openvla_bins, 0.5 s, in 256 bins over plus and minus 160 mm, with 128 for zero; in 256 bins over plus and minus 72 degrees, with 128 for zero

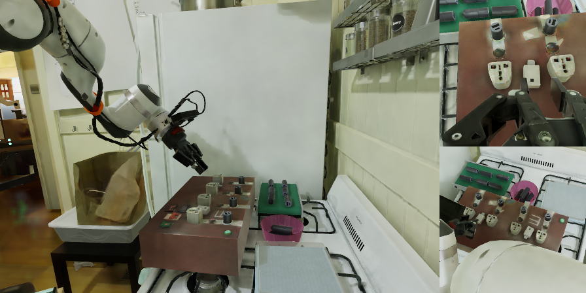R -58 72 862, 67 74 -7, -32 20 -93, 30. Camera 420, -4 -98 -20

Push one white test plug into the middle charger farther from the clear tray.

127 129 127 128 128 128 88
